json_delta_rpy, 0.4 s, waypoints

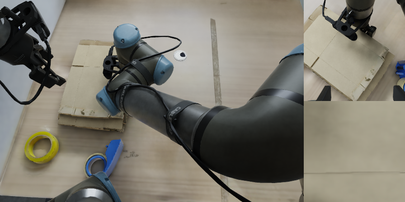R 512 171 8, 0 3 -100, 100 4 0, 87. L 389 333 300, 20 -26 -94, -79 -62 1, 88. Camera 91 37 796, 43 6 -90, 12 -99 -1

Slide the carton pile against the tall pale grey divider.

{"right": {"position": {"x": -1.1, "y": 22.1, "z": -0.3}, "rotation": {"roll": 0.0, "pitch": 0.1, "yaw": 0.1}}, "left": {"position": {"x": -10.5, "y": 8.7, "z": 16.0}, "rotation": {"roll": 0.6, "pitch": 0.4, "yaw": 3.6}}}
